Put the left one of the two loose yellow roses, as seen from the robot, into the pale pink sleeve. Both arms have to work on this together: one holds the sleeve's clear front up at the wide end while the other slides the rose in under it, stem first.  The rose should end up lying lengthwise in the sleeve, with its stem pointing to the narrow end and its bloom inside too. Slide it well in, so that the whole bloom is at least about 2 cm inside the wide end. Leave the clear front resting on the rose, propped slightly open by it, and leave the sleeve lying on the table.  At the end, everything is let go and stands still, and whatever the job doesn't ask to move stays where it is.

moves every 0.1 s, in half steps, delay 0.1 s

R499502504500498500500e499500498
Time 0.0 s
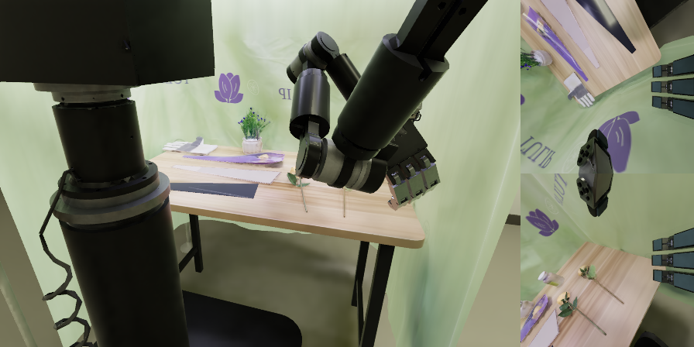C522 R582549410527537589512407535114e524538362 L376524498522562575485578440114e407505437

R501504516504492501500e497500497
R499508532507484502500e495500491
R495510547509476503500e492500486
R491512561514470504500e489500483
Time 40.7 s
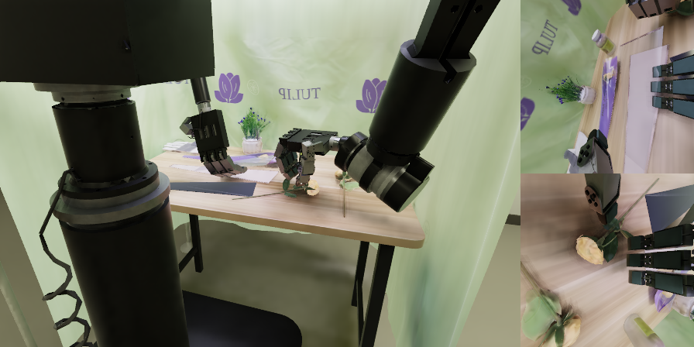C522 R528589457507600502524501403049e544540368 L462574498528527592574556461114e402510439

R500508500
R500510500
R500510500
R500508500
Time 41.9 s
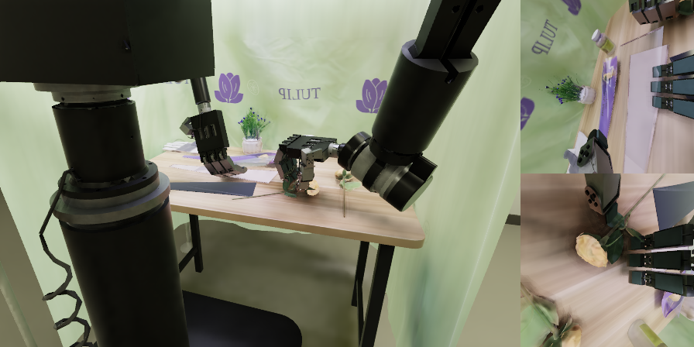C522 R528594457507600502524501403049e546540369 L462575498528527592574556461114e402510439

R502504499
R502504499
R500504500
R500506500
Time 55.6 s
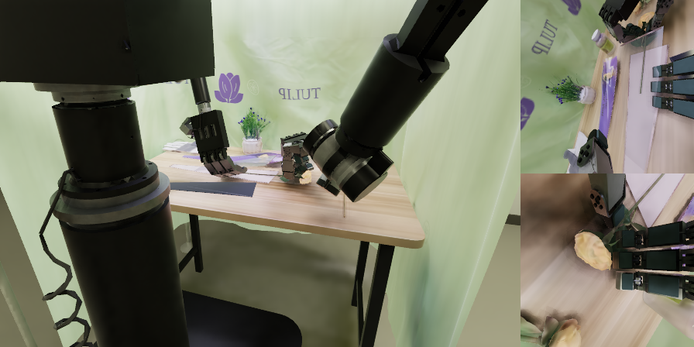C522 R528598486507600498472500404014e530535372 L462575498528527592574556461114e402510439

R501488496500500500510
R503478495500500500510
R501480498
R504480499
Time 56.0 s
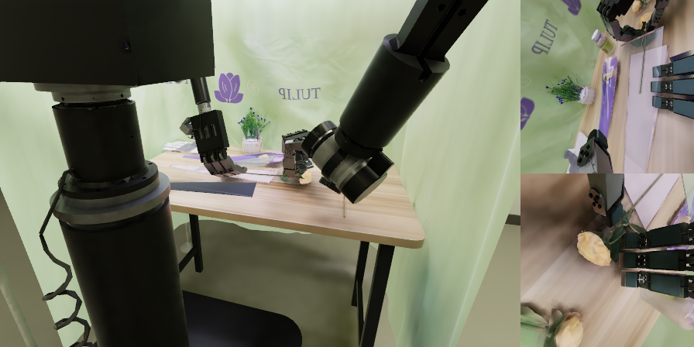C522 R528595485507600498471500404022e529536371 L462575498528527592574556461114e402510439

R507476496
R509474495
R508476498
R508476498
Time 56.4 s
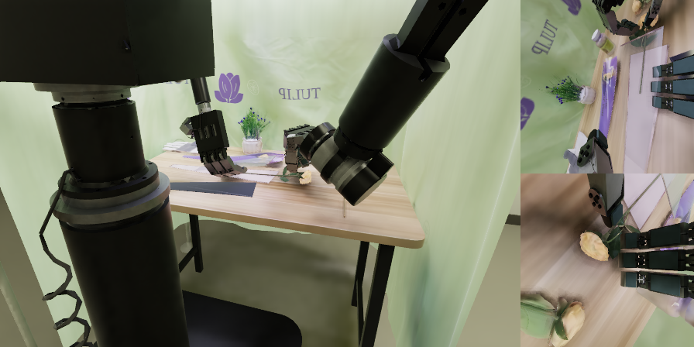C522 R530589485507600498471500404023e528536370 L462575498528527592574556461114e402510439

R507476496
R510476497
R510476497
R509476495
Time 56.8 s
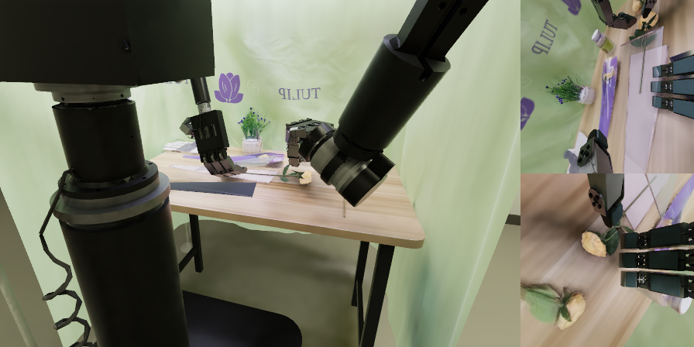C522 R532584484506600498472500404023e528536369 L462575498528527592574556461114e402510439

R511476495
R513478496e512508490
R513478496e514508490
R515476495
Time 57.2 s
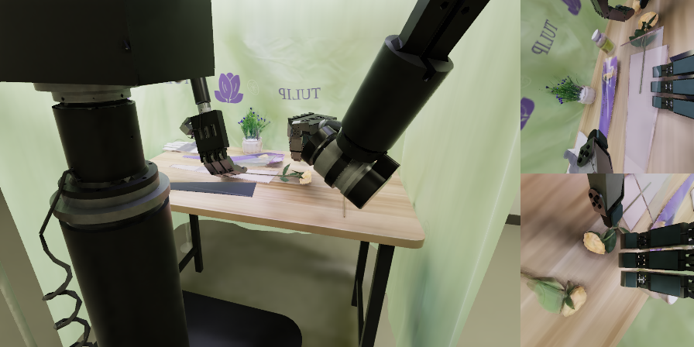C522 R534578483506600498472500404023e529537367 L462575498528527592574556461114e402510439

R515476495
R513478494
R513478494
R508488498
